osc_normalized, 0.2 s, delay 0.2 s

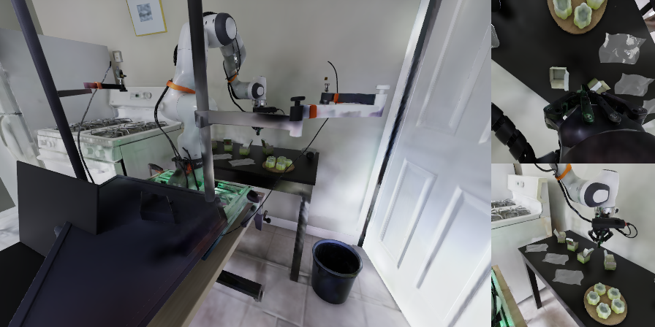R 569 -89 150, 0 0 -100, -73 69 0, 0. Camera -618 -512 446, 85 37 -38, 40 -92 0

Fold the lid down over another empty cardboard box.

[0.000, 0.000, 0.000, 0.000, 0.000, 0.000, 1.00]
